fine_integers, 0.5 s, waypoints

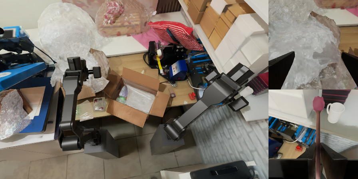R 103 -441 380, 31 -64 -70, -91 -41 -3, 5. L 359 248 274, 76 -1 -65, -1 -100 1, 86. Camera -174 4 952, 49 -3 -87, -8 -100 -1
10274,-44147,37968,21606,-14190,9239,545,35872,24831,27376,28425,-80,13180,8600

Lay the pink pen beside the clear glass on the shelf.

2713,-42785,40732,18450,-15611,8714,0,35875,24835,27401,28422,-80,13193,8600
